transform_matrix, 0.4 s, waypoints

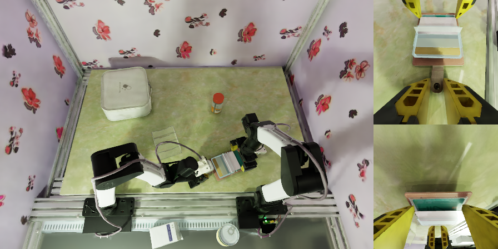R 196 -235 36, -7 21 -98, -94 -34 0, 84. L 141 -84 13, 27 -70 -65, -93 -36 0, 20. Camera -170 0 972, 50 -1 -87, -1 -100 0
right matrix: 0.331 -0.941 -0.072 0.196 -0.917 -0.339 0.208 -0.235 -0.220 -0.003 -0.975 0.036; gripper: 0.084
left matrix: 0.232 -0.934 0.272 0.141 -0.612 -0.358 -0.705 -0.084 0.756 -0.003 -0.655 0.013; gripper: 0.020

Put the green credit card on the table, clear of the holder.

right matrix: 0.333 -0.939 -0.084 0.197 -0.912 -0.343 0.226 -0.241 -0.241 0.001 -0.971 0.043; gripper: 0.082
left matrix: 0.240 -0.932 0.271 0.140 -0.608 -0.362 -0.707 -0.085 0.757 0.005 -0.654 0.013; gripper: 0.015
